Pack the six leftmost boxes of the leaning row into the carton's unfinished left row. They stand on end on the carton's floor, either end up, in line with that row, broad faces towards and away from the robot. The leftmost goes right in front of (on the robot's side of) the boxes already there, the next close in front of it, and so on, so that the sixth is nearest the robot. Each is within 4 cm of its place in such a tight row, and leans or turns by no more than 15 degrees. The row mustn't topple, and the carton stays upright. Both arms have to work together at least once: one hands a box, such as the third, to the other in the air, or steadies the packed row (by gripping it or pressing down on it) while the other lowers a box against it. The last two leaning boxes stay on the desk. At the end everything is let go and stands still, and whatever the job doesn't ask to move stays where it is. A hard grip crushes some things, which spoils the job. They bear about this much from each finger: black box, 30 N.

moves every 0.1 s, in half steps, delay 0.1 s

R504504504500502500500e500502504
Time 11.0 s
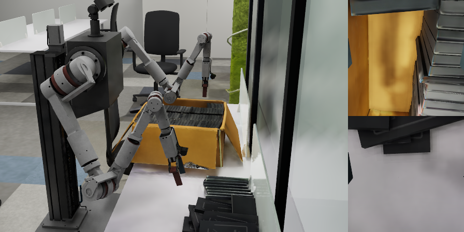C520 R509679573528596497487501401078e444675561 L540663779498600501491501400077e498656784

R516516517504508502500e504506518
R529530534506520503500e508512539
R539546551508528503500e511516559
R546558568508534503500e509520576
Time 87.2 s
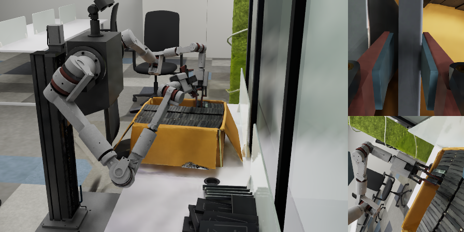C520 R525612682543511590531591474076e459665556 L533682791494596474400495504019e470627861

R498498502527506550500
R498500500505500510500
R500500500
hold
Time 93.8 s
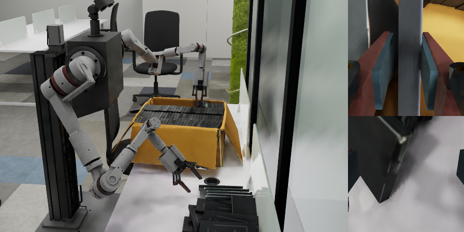C520 R524714625568573494442547433065e436676553 L533682791494596474400495504019e470627861

R489486487515472483491e421468405
R489486487515470485488e417458405
R486486483513470485491
R489484485513472485488
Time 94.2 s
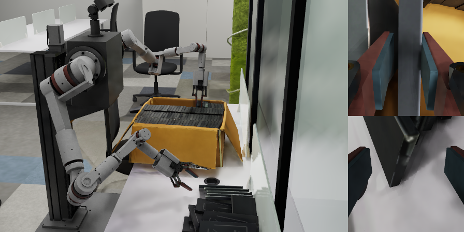C520 R523709625575563519466562429051e422667534 L533682791494596474400495504019e470627861

R489488485515472485491
R493496487507484491494
R497504486e481494492
Re490506505
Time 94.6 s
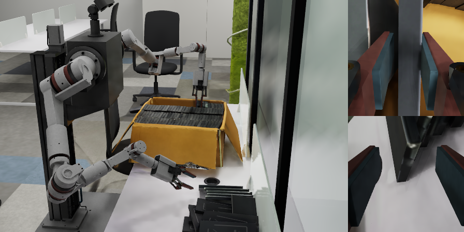C520 R521708623576557531479567429042e414659522 L533682791494596474400495504019e470627861

hold
hold
hold
R506508501504492496494
R516516505507484491494
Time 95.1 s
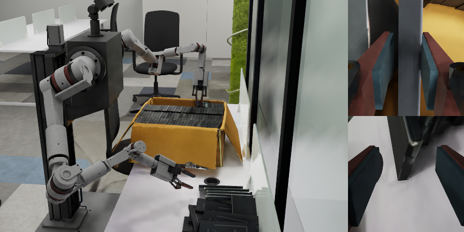C520 R521707624576556534481569430041e413659522 L533682791494596474400495504019e470627861

R518524498505484493500
R520520502504488496492
R521518506502492496494e499510510
R521516508502494496495e497518516
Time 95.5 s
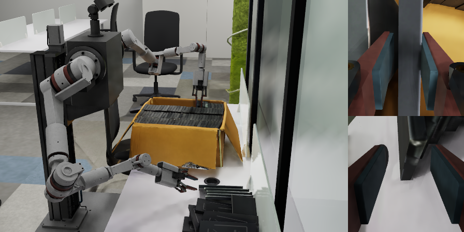C520 R525711625574551543492572431033e413656520 L533682791494596474400495504019e470627861

R519518510504496498500
R521518510504494498500
R513510507
R506504499500498500494
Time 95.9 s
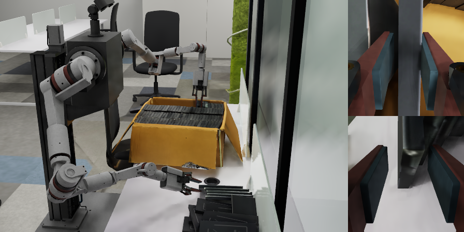C520 R529715627574548547495573432031e414658521 L533682791494596474400495504019e470627861

R502500500500500500494e493508507
R500500500500500500488e489510509
R498502502500500500488
R500500500500500500488
